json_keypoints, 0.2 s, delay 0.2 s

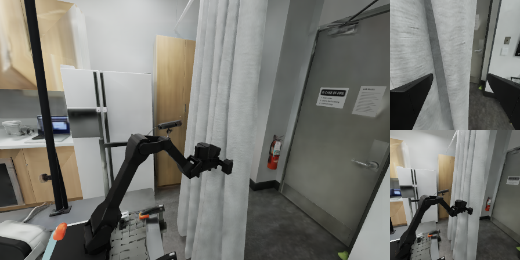R 556 183 204, 94 34 -4, 34 -94 -1, 86. Camera 121 -443 558, 36 89 -28, 93 -36 7
{"arm": {"points": [443.6, 142.6, 208.7, 538.4, 233.1, 204.8, 574.3, 133.7, 203.5]}}

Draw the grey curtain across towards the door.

{"arm": {"points": [500.9, 162.2, 207.1, 595.7, 252.8, 203.3, 631.7, 153.4, 202.3]}}
